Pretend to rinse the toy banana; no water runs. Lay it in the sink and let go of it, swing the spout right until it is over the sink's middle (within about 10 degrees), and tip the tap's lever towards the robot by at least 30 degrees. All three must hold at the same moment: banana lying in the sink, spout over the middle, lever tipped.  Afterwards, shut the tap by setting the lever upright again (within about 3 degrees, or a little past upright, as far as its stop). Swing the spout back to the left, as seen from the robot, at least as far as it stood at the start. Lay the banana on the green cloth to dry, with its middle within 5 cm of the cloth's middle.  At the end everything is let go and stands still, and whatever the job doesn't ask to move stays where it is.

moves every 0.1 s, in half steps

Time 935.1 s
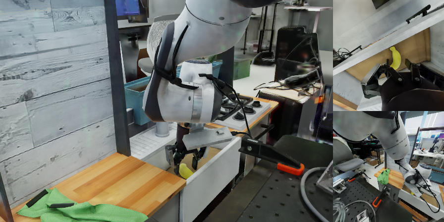C523 R515629433495599509409499458057e538488343

R498518500500502498460e510520503
R498514500500502498460
R500514502500504498460
R500512500502504498460
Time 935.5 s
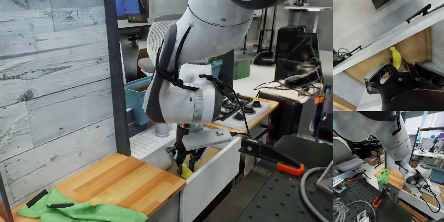C523 R514630433495599509409499458031e539488344

R500512498500502498465
R500508498500500498473
R502508498500500498475
R502508498500500500475
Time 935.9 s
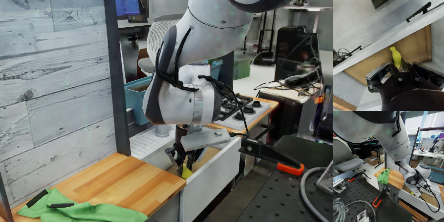C523 R514630434495599509409499459025e539489344

R504508496500500500475
R504508496
R504508496
R504506496
R504506496
R504506496
R504506496
R504506496
R504506496
R504506496
R504506496
R504506496
R504506496
R506474495
R509440493
R513392489
R515348486
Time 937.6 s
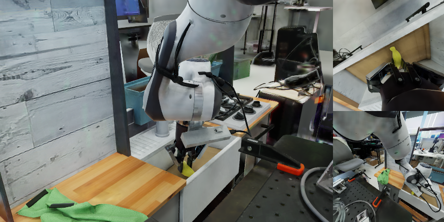C523 R514626435495599510408499460025e538485344

R507320467500494498490
R506354457498494498490
R501356434498492498490
R491388410496490496490
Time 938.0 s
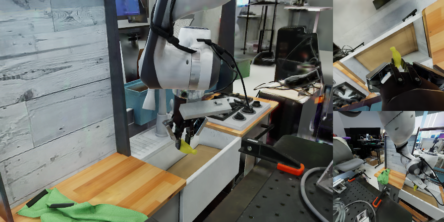C523 R512607435494599510409499458025e535467343

R483406397498486496490
R472418390498484496490
R483436411500486496490
R481446412502486498490
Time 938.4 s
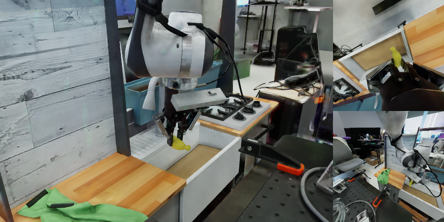C523 R505599424495600508412499453025e531456337

R477454414502484498490
R470458407502482500490
R476462420502486500490
R469460417502486500490
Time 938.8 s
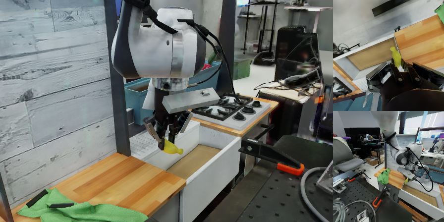C523 R499597414495600507415500447025e528452332

R467460415502484500490
R460460408502482502490
R470462421502484502490
R469464419502484502490
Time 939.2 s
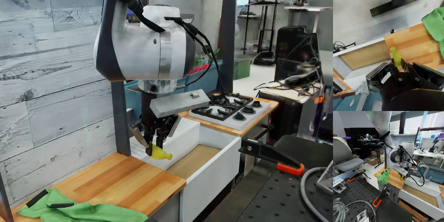C523 R491596405494600507419499442025e525448327

R467464417504482500490
R463464411504480500490
R472466425504484500490
R470466423502482500490
